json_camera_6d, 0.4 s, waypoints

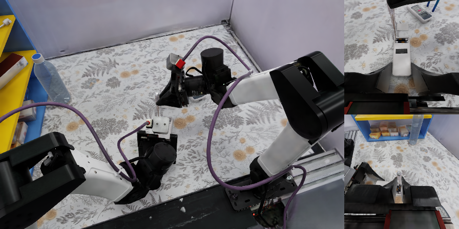R -39 -46 739, -97 13 18, 0 -82 57, 12. L -37 88 768, 11 -55 83, 99 9 -7, 55. Camera 702, 0 -57 -82
{"right": {"position": [-0.039, -0.046, 0.739], "rotation": [-0.223, -0.559, -0.798, 0.002, -0.819, 0.573], "gripper": 0.012}, "left": {"position": [-0.037, 0.088, 0.768], "rotation": [0.034, -0.832, -0.554, 0.993, 0.089, -0.072], "gripper": 0.055}}

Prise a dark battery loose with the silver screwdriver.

{"right": {"position": [-0.045, -0.047, 0.742], "rotation": [-0.224, -0.559, -0.798, 0.001, -0.819, 0.574], "gripper": 0.000}, "left": {"position": [-0.037, 0.088, 0.768], "rotation": [0.035, -0.832, -0.554, 0.993, 0.090, -0.073], "gripper": 0.040}}
